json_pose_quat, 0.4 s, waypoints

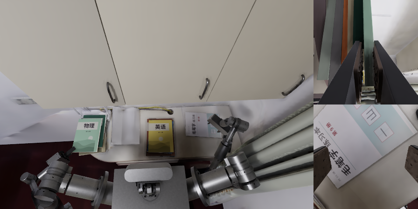R 369 -461 156, 29 -4 -96, -68 -71 -18, 78. L 282 549 63, 68 -73 0, -1 0 100, 8. Camera -97 -20 1296, 51 -3 -86, -5 -100 1
{"right": {"position": [0.369, -0.461, 0.156], "rotation": [0.040, -0.913, 0.380, -0.144], "gripper": 0.078}, "left": {"position": [0.282, 0.549, 0.063], "rotation": [0.658, 0.657, 0.258, 0.263], "gripper": 0.008}}

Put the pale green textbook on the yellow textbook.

{"right": {"position": [0.370, -0.463, 0.158], "rotation": [0.040, -0.913, 0.381, -0.144], "gripper": 0.077}, "left": {"position": [0.271, 0.506, 0.129], "rotation": [0.659, 0.666, 0.246, 0.247], "gripper": 0.000}}
